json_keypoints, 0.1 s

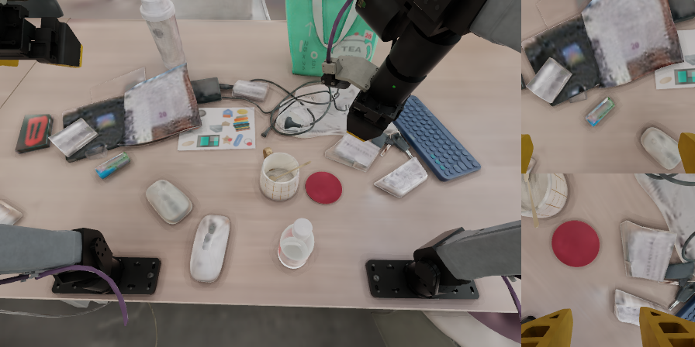R 234 -178 198, 14 10 -98, 84 -53 7, 40. L 277 351 296, 46 1 -89, -1 -100 -2, 93. Camera -83 -5 550, 51 2 -86, 1 -100 -1
{"right": {"points": [217.1, -189.6, 316.6, 208.9, -161.8, 196.3, 259.8, -194.1, 200.6]}, "left": {"points": [221.5, 350.2, 402.7, 276.5, 294.9, 295.4, 277.7, 407.9, 297.3]}}

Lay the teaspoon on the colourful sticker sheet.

{"right": {"points": [216.7, -129.9, 283.6, 193.7, -119.6, 162.5, 252.5, -132.1, 165.3]}}
